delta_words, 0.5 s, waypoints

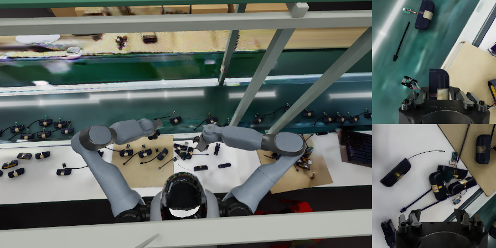R 90 1148 416, -17 98 12, -80 -21 57, 65. L -210 1213 526, 3 96 27, 54 22 -82, 41. Camera 1296, 1 89 45, 100 -1 0

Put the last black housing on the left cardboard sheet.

R right 0 tipaway 0 open 1 L left 61 down 1 near 183 tipnear 1 ccw 5 tipright 1 close 41
